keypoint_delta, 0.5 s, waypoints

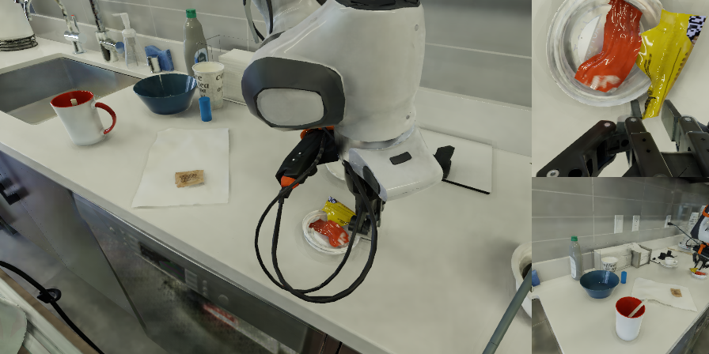R 171 371 327, 23 97 10, 48 -20 85, 26. Camera 399, 0 63 78, 100 0 0

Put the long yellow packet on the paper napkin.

R502499499507499498507498498
